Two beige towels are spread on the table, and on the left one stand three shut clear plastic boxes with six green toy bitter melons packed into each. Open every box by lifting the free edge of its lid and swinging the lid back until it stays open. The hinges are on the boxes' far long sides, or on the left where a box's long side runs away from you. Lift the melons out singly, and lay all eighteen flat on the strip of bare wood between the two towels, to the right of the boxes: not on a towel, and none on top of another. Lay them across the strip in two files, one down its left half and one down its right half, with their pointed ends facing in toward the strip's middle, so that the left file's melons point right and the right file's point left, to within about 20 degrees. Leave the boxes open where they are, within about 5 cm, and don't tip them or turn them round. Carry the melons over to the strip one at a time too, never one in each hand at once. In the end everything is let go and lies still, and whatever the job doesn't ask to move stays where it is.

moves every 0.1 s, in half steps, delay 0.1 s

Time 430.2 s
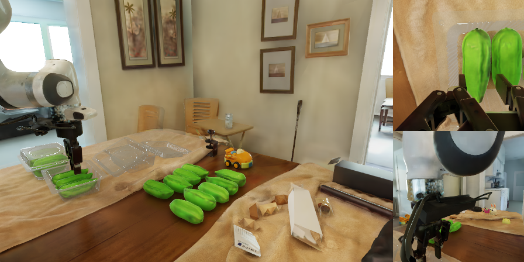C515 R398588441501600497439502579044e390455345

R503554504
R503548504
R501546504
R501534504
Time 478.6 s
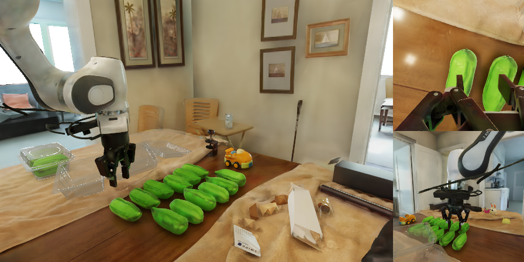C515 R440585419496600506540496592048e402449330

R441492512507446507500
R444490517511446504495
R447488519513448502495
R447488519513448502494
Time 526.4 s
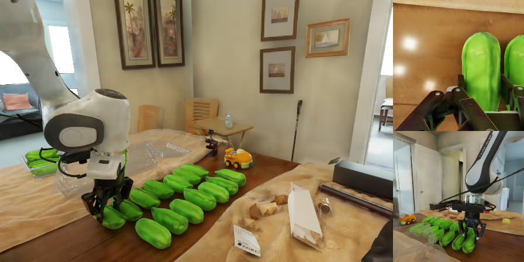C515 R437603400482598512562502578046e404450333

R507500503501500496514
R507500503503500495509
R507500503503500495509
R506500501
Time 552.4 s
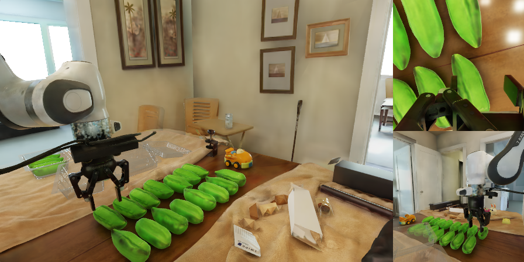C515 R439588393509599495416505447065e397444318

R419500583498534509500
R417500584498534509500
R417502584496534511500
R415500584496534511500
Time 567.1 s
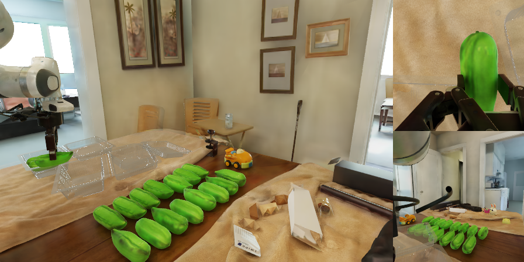C515 R367584465494600495460502592047e385467360

R558488411501534504490
R557486415503534504490
R555486420503534504490
R553486420503534505490
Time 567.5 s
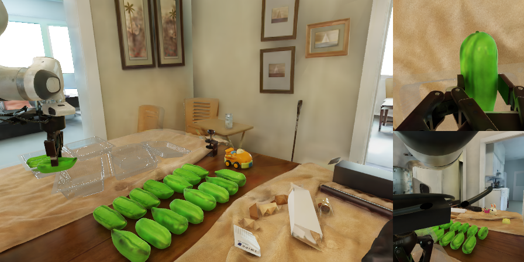C515 R377584452494600496475503597047e387459351

R554486422503534505490
R554486424503534505490
R555484426503534505490
R555484428505534505490
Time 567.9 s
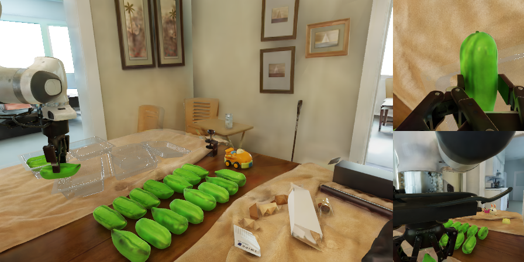C515 R386585440494600497491503600047e389453343

R554482432505534505490
R554482432505534505490
R554482434505534505490
R555482436505534505490
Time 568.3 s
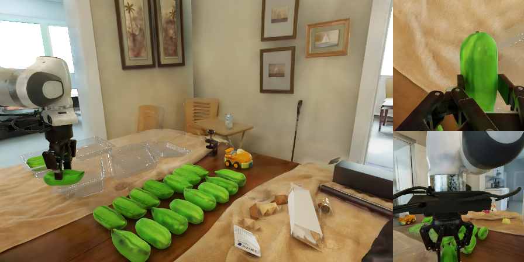C515 R395585428493600498507502600047e390449334

R555482436505534505490
R555482438505534505490
R555482440505534505490
R555484440507534505490
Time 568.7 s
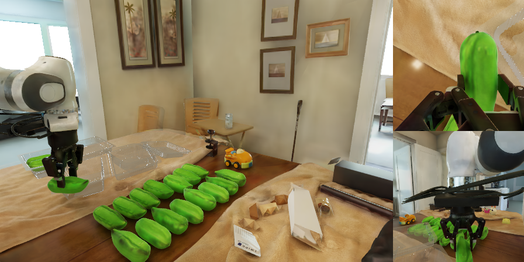C515 R404585416493600499522502597047e392446325

R556484442507534505490
R556486442507534505490
R558488444507534505490
R559488446507534505490
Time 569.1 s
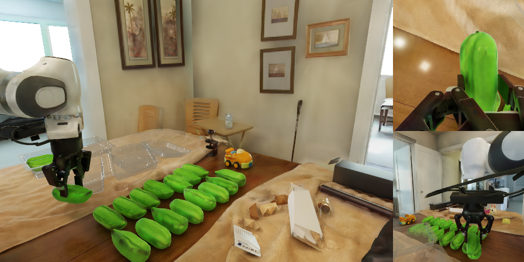C515 R413586404493600501537502593047e393444317

R559490448507534505490
R559502449507534503490
R558512452507534503490
R557520456505532503490
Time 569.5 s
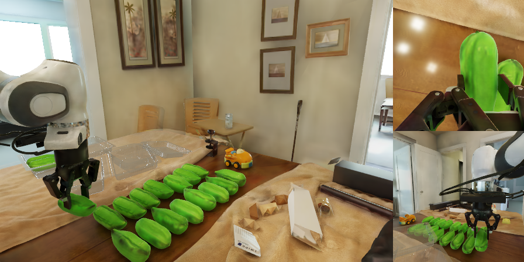C515 R421588392492600503551501586047e393443311

R540512478505522503490
R530520498505516503490
R521526512507512503490
R520536518504508501490
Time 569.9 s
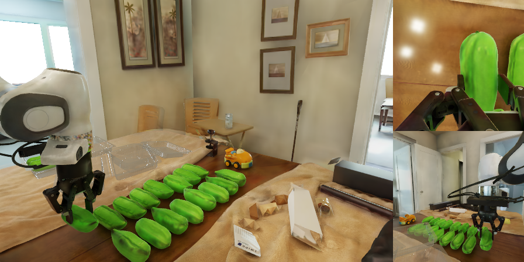C515 R425592385492600504561501580047e395443311

R520528520
R517528525
R516526529
R514524532
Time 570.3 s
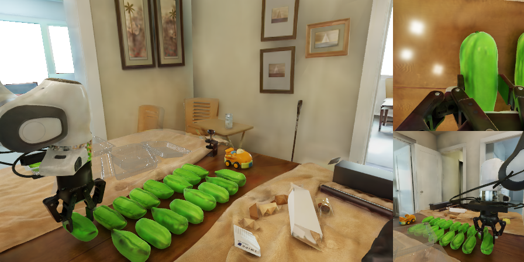C515 R426597383492600505563501578047e396444315

R514518532
R517518533
R515516536
R515516536
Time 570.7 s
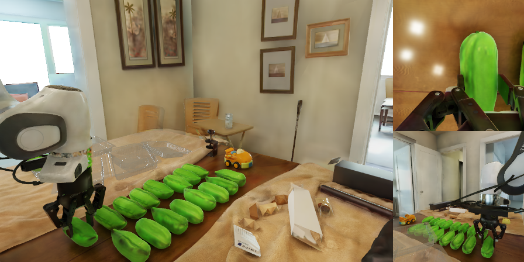C515 R425600383492600505563502577047e397445319

R516518538
R516512538
R516508540
R516504540
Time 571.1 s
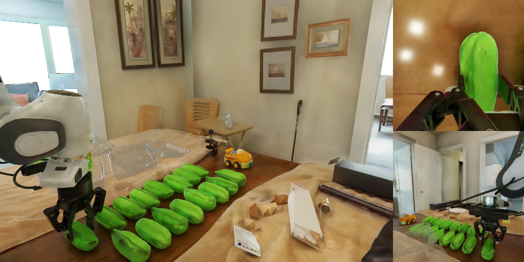C515 R425603383492600505563501577047e397445321

R516504538504498501514
R516504538504498501509
R516504538502498502509
R515502534
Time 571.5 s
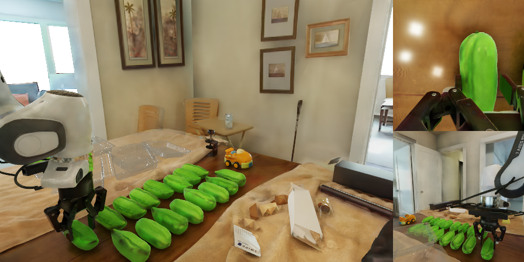C515 R426603384491599506563501577054e397445322

R511500526
R505498515
R499496506
R496496499
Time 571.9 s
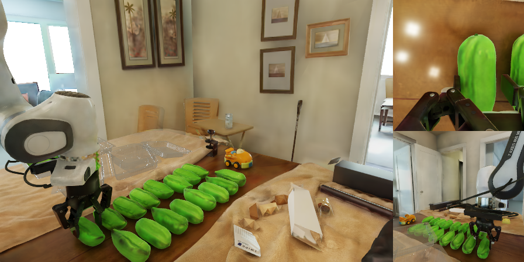C515 R428604388492599506563500578056e398447326

R495494497
R495494495
R497494496
R497494496
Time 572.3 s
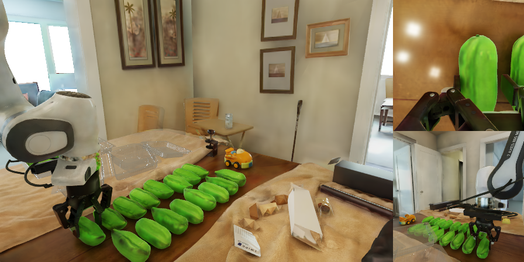C515 R427604388491599506563501578056e398447326

R500494498
R500494498
R500494498
R500496498
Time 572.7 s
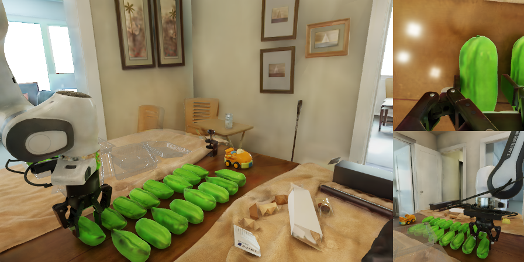C515 R427603388491599506563501578056e398447326

R499498496
R501500494
R501500494
R501502494
R501500496
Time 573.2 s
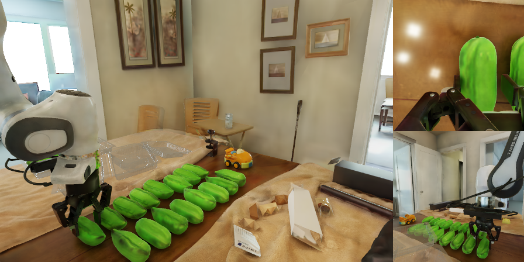C515 R427603388491599506563501578056e398446325

hold
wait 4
R502478500
R504456499
R491422514502492500500
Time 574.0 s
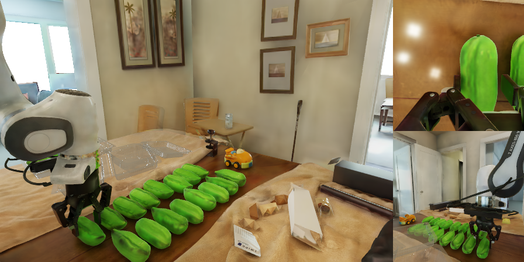C515 R427602388491599506562501578056e397446323

R476394531502486502500
R458410553505480503500
R449434569507476503500
R442464577505474503500
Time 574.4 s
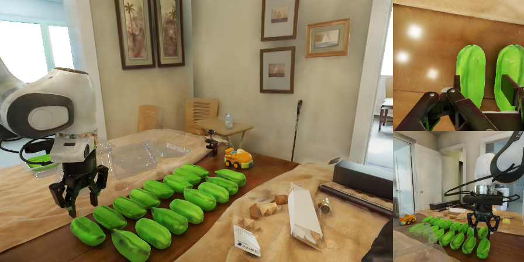C515 R424590392489599508556500583056e395443313

R439490582503470504500
R438502588503470504500
R439510592503470505500
R439514596503470505505
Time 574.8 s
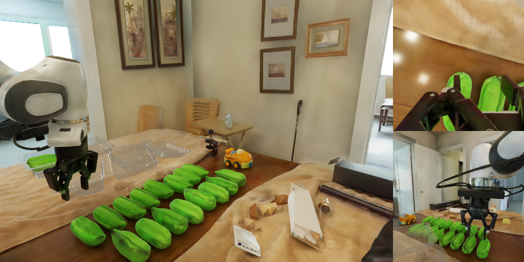C515 R415585402487599510544497590056e393443313

R440518598503468505505
R440518598503468505500
R438518598503470505500
R438518598503470505500
